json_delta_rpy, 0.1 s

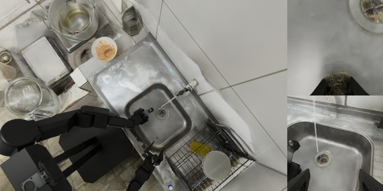R 441 -230 276, 86 31 -42, 33 -94 0, 63. L 490 -37 30, 37 -2 -93, -6 -100 0, 28. Camera 489 -26 1287, 6 8 -99, 81 -58 0

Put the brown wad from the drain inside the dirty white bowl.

{"right": {"grip": 0.65}, "left": {"position": {"x": 0.2, "y": 1.7, "z": 15.6}, "rotation": {"roll": -0.2, "pitch": -0.2, "yaw": -0.1}, "grip": 0.22}}
